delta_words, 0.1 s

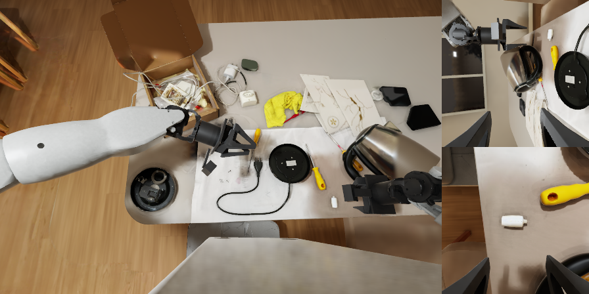R 403 676 77, -17 98 0, 1 0 100, 53. L 71 557 195, 93 25 -27, -26 97 0, 44. Base. Head 0 70. Camera 781, -1 94 34, 100 1 0

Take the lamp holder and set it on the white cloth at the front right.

done
